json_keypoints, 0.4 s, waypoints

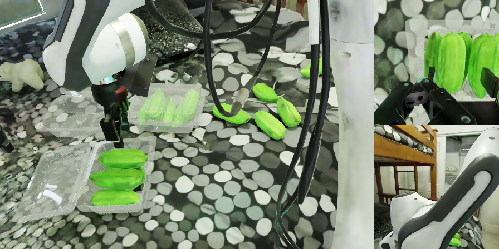R 322 466 151, -8 -1 -100, -99 -8 8, 63. Camera -250 176 724, 72 16 -67, 13 -99 -10
{"arm": {"points": [331.5, 466.8, 271.0, 363.3, 468.8, 148.2, 281.3, 462.6, 154.5]}}

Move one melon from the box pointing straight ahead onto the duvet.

{"arm": {"points": [335.1, 479.4, 205.2, 358.8, 481.2, 80.6, 277.7, 473.1, 92.3]}}
